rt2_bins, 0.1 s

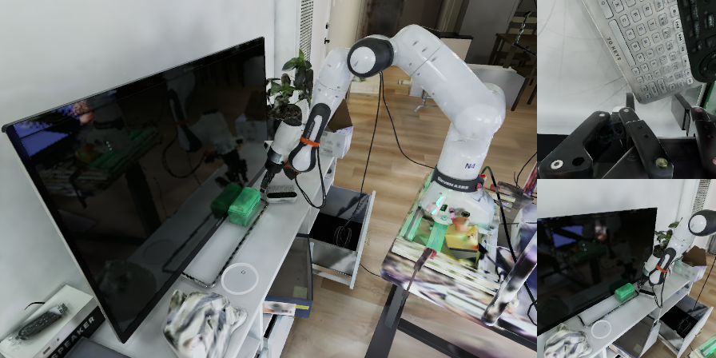R 652 103 540, 32 10 -94, -28 96 1, 43. Camera 12 960 1301, 49 -67 -56, -81 -58 0

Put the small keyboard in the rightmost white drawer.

0 120 126 128 128 128 128 131
